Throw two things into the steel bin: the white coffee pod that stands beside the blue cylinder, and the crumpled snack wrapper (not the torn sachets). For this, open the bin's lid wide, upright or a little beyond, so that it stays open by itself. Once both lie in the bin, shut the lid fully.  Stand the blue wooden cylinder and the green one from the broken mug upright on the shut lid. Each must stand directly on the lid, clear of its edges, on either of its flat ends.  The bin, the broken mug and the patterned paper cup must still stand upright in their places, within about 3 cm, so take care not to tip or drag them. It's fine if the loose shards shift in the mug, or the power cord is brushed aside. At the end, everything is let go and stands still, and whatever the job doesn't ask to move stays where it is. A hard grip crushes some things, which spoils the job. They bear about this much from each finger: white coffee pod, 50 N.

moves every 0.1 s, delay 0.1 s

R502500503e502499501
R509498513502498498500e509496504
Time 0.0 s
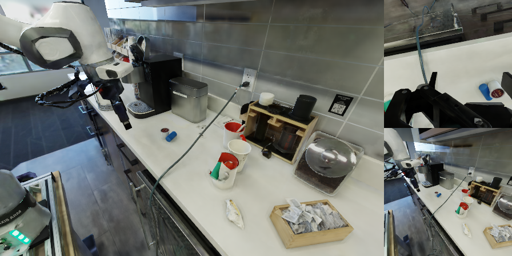C531 R442574382516599506451502587087e336483312

R518496529505496496500e519492509
R529493548508493493500e531488515
R538492567510490491500e545484523
R546491584512488490500e557482532
R551493598514487488500e566483542
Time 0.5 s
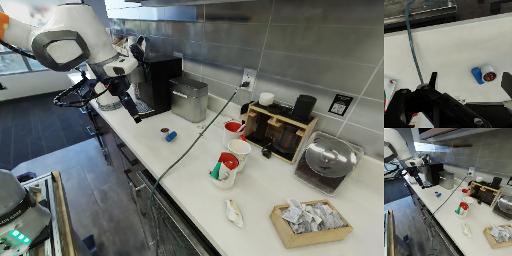C531 R451571397526595517446500584087e344481316

R554495608515486487500e573486551
R553498614515486486500e576492559
R550502617516486485500e576499566
R546505617516487485500e573506570
R540508613516488484500e568514573
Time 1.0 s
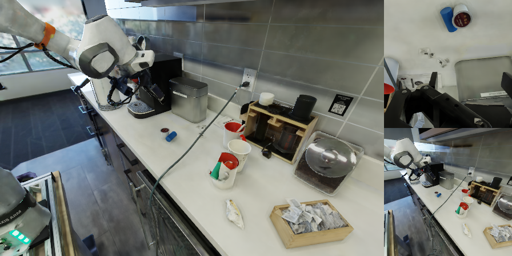C531 R467569435539582542432495573087e365478333

R534510607515489483500e561521573
R527512599514490483500e554526571
R520513589513492484500e545530567
R516513577511493485500e537531561
R513511563509495487500e528530552
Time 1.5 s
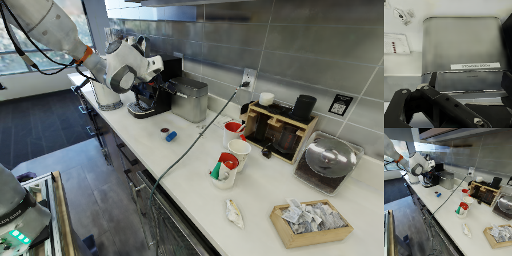C531 R473574469547564560423496564087e383484354

R511508549507496489500e521526542
R510504534505498491500e514520530
R509500521503499494500e508513518
R508496512502499496500
R506494508501499497500
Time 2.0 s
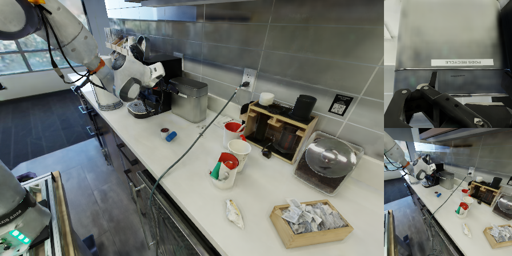C531 R475578480550556566421498562087e389491365

R505494506
R504495505
R504496504
R504497504
R503499503
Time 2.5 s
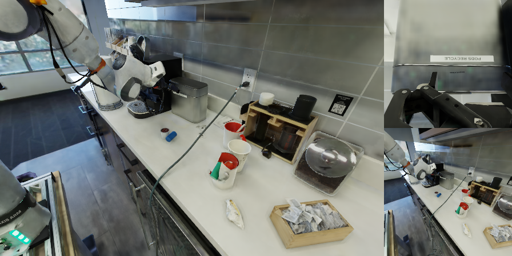C531 R475576481551555566421500561087e389491366

R503500501
hold
hold
hold
hold
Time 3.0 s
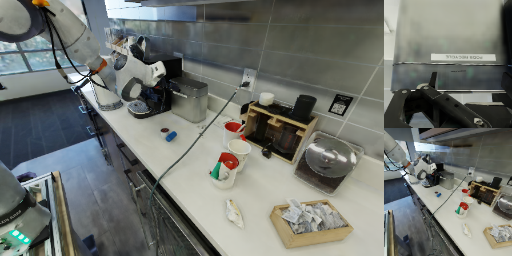C531 R476577482551555566421500561087e390492366

hold
R504502503500500500460
R509504506500501500460
R514506509500501500460
R517508512500501500460
R517505512499500500460
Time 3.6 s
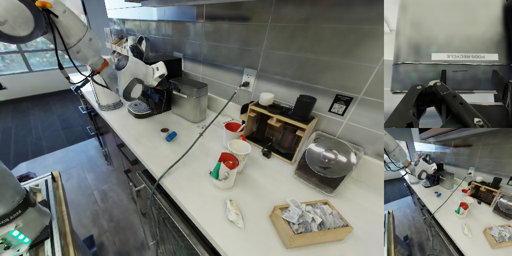C531 R478577483552554566421500562055e391493368

R517501512499500500460
R513495510499500500460
R509490508499500501464
R506488506498500502474
R504487504497500502484
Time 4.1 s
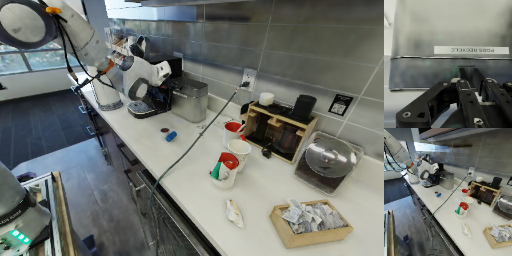C531 R483575487553552567422500562006e393495370

R503487503497500502493
R502485503497499501500
R503481504
R504478506
R506476508
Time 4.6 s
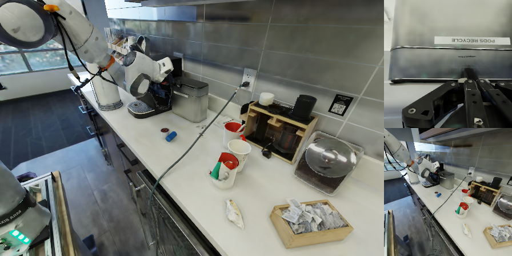C531 R485571489553553567422500562000e393495370

R507475510
R510471513498500502500
R513467517497500502500
R520464524496500503500
R525462530495500504500
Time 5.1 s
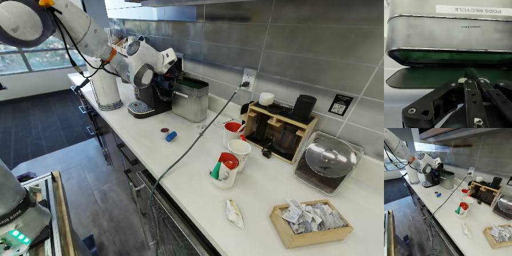C531 R490561493552554566421500562000e393496371

R529467535496500504500
R530474536498500503500
R527484533
R525493530
R523499525
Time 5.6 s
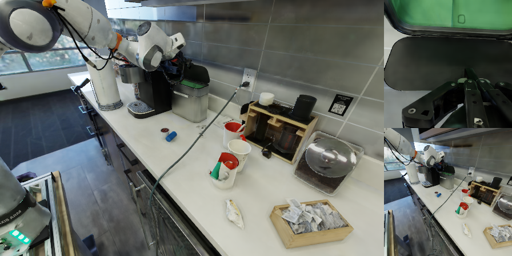C531 R498550504550556566420500560000e395500375

R521500521
R518500518498502502500
R515500515498502502500
R512500513499502502500
R510501511
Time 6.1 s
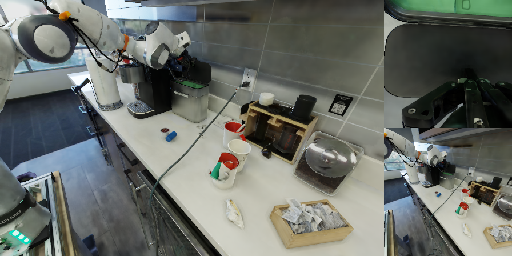C531 R504549509550556566420501560000e399507380

R510502510499502502500
R510503509498502502500
R509502507498502502500
R507502505498502502500
R504502503498502502500
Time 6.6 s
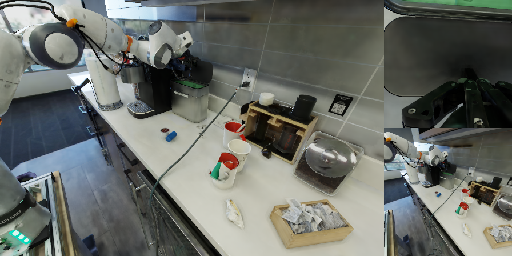C531 R506549512551555566420501560000e400511383

R503502501498502502500
R502502500498502503500
R502502499498502503500
hold
hold
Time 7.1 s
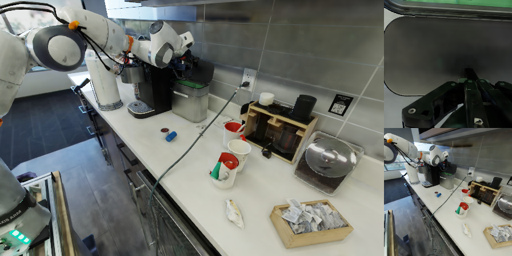C531 R507550513550557565421499561000e401512384

hold
R498501501
R498501501
hold
hold
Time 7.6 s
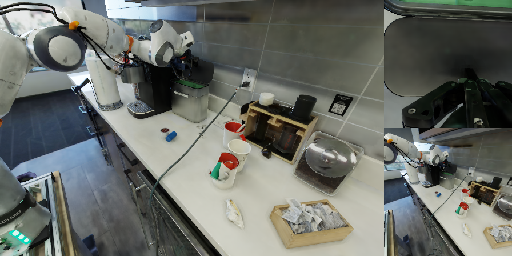C531 R507550513550558564421499562000e401512384

hold
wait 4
R490501488500500501540
R481502476500501502540
R477503472500501502540
R470506463499503505540
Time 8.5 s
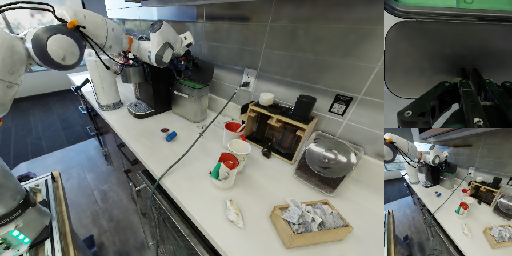C531 R506551511550558564422499562021e399510382

R466509456499506509540
R463513450499508511539
R468510457499506509530
R468514456499507511521
R468518454498509513512
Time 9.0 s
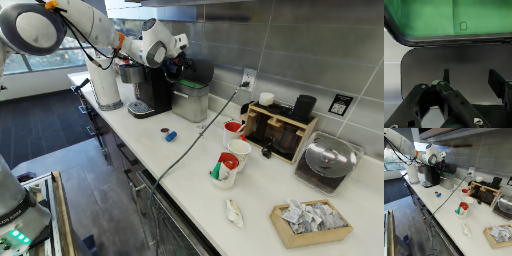C531 R498554500549564559427493568067e393500377

R470520456498510513500
R468523453497511515500
R466525452496513517500
R469521457497511515500
R469522456496512515500
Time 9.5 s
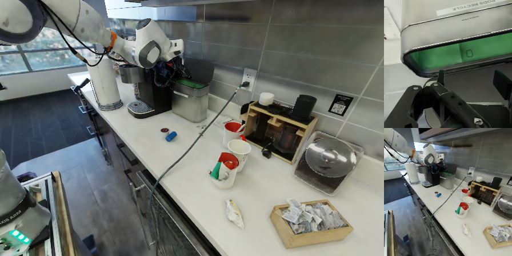C531 R492561488546574550440484579070e387494371

R468523455496513516500
R471520460497511514500
R470521459497513514500
R469523457496514515500
R471520463496512513500
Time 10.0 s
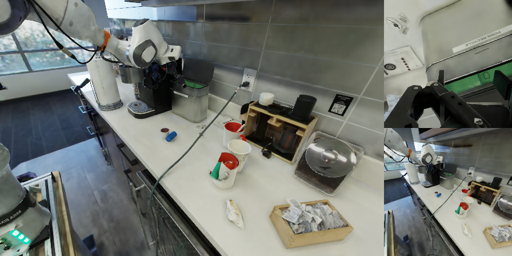C531 R486569475541583539458479588070e384490367

R470521462496513513500
R469522461496515513500
R471519466497512511500
R470521464496513512500
R469523461496515512500
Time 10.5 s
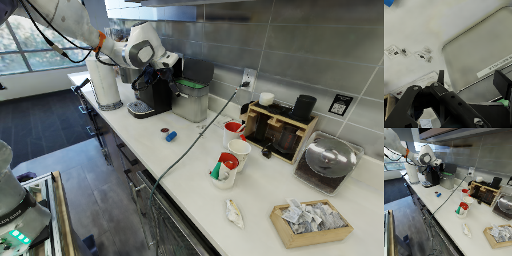C531 R481577464535590527478480595070e382487363

R472519466496513511500
R471520465496514510500
R469522463495515511500
R471520467496513509500
R471522466495514509500
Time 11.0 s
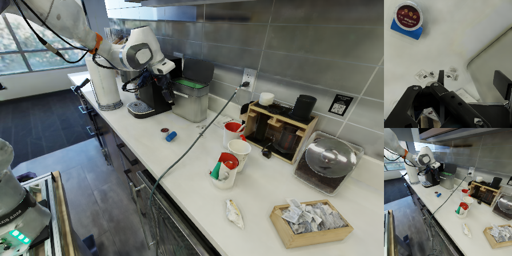C531 R475585453529595514500486599070e380486361

R470524464495515509500
R472521468495513508500
R472525468495514508500
R473526469495513507500
R474527471496513507500
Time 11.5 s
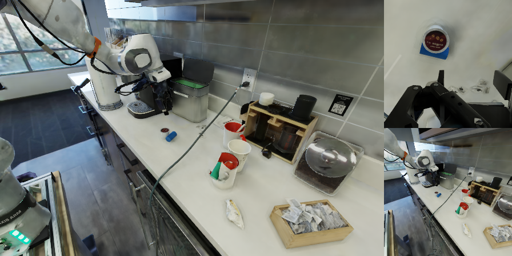C531 R470594442523597502520494598070e380485360

R478523477497509506500
R482521483498506504500
R485520488498504503500
R487520491499503503500
R489519494499502502500
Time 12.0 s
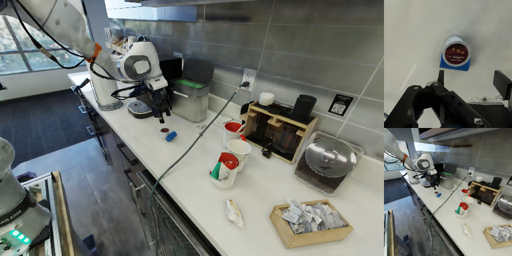C531 R467601435519598496530498595070e380486361

R490518496
R491516497
R491515498501501502500
R492514498
R492514499
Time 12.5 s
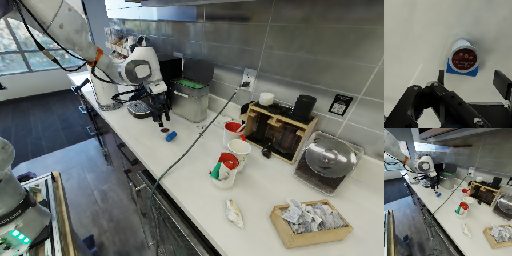C531 R467605433518598492532501595070e381487362

R492512500503500502500
R492509502503500502500
R492507502503500501500
R493506503504500501500
R493506503504500501500
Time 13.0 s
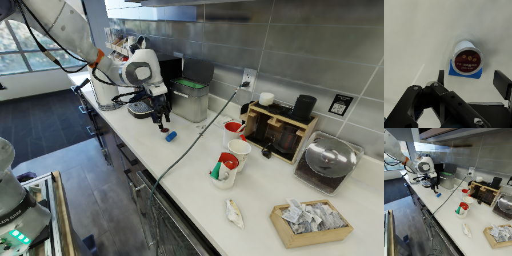C531 R467606433518598492533502594070e381487363

R493506503503499501500
R493505502503499501500
R493503502
R494501502
R496499501
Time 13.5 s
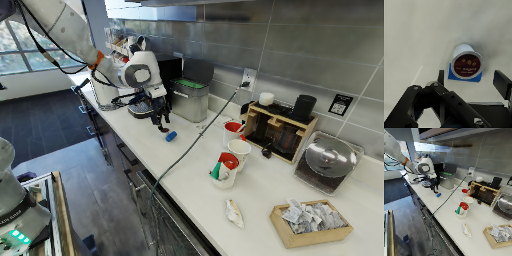C531 R466608433517598494533500594070e381487363

R497497500
R499497499
R499497499
R499498499
hold
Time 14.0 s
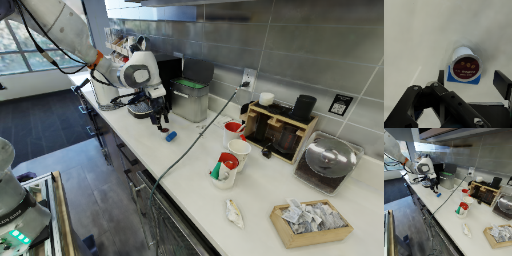C531 R465608434517598495532499595070e381487363

hold
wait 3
R502508499
R502514500
R502515500
R504518501
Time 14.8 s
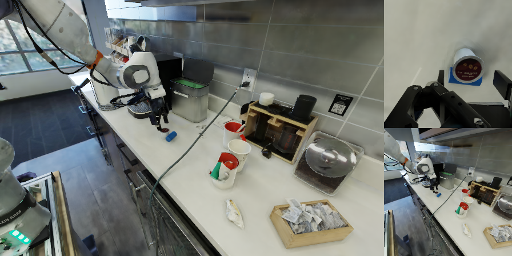C531 R464609433516599495532499595070e381487363

R505519502
R506519503
R506517503
R506516503
R506515503
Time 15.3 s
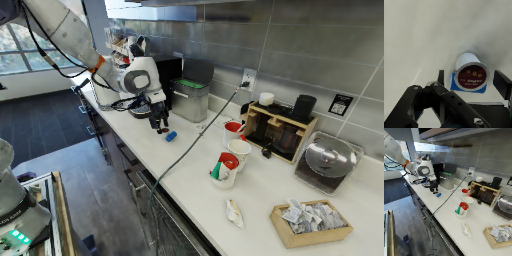C531 R464614433516599495532499595070e381488365

R506515503
R506514503
R506511503
R505508503
R505506503
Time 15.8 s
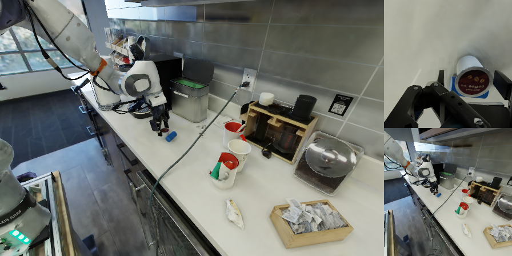C531 R464617433516599495532500595070e382489367

R505505503
R504504503499500499460
R504503502499500500460
R504502503499500500460
R503500503500500500460
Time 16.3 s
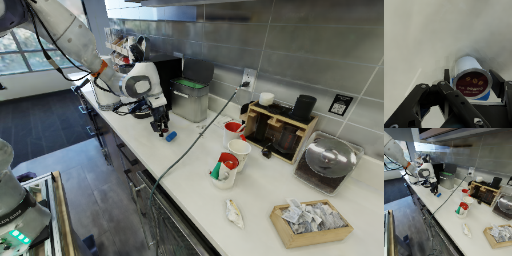C531 R465618433516599495532500595050e382490368

R502499502500500500460
R501500501500500500460
R500500500500500500460
hold
hold
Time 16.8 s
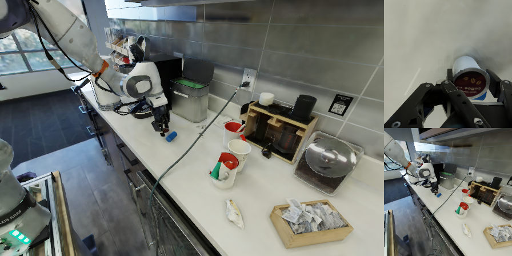C531 R466618434517598495532499595049e382490367

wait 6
R500483500
R500467501
R503448509503502499490
R505432515506503497490
R508427524510505495490
R509428530513508494490
R509433535514509493490
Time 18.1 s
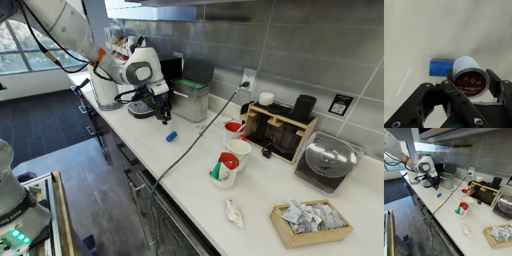C531 R470598443521598506534487593049e381487362

R510438539515510493490
R512442544517510493490
R514444547518510492490
R515446550520509493490
R515447552521509494490
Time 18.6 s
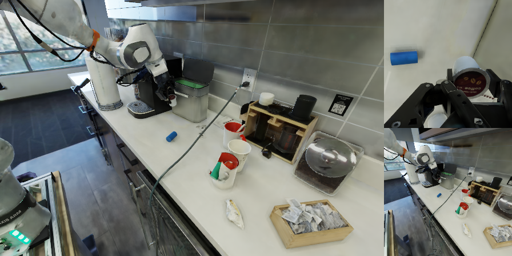C531 R476577459531592524540465585049e380485359

R517450555521509494490
R520453558521510495490
R522464556519509495490
R523473554518508496490
R524480551516508496490
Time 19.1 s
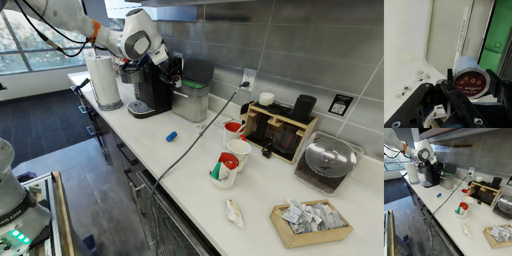C531 R481560478539581544543442569049e381487363

R527490548514507497490
R527497545512506497490
R526501541510505498490
R523503536508504498490
R517501527506503498490
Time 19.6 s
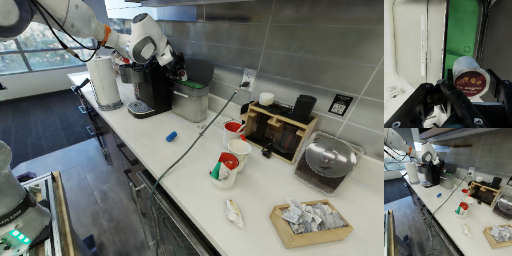C531 R489559491543574552546432558049e384493372

R514501522504502498490
R511501519503501498490
R510502517503501499490
R509502515503501499490
R509502514
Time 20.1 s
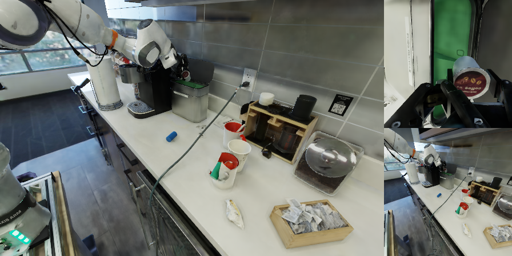C531 R492561496544572553546431556049e387498377

R508502513
R507502513
R507501513
R505499511
R504498509
